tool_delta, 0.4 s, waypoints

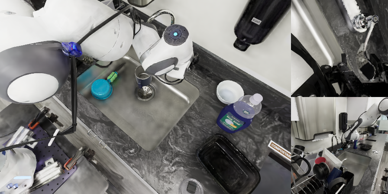R 183 703 509, 28 91 30, 86 -38 33, 44. Camera 781, 0 89 46, 100 0 0

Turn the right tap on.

R500487489500500501501
